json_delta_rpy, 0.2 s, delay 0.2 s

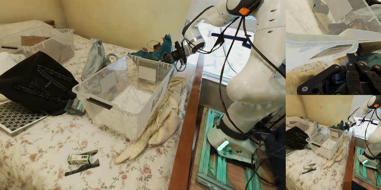R 515 -337 233, 71 56 -43, 68 -41 61, 1. Camera 225 560 679, 31 -72 -62, -89 -45 7

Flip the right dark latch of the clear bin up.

{"arm": {"position": {"x": -0.2, "y": -2.3, "z": 3.7}}}
